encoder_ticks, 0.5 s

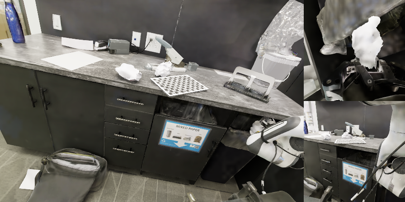R joints -54 74 8 -91 -13 230 20, 562 -541 -124, 72 -55 -42, 69 61 38, 39. Camera 32 367 358, 82 -24 -52, -18 -97 18
1433,2892,2138,1011,1902,4669,2276,39

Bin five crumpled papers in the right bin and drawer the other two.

1466,3015,2185,1198,1929,4674,2235,0
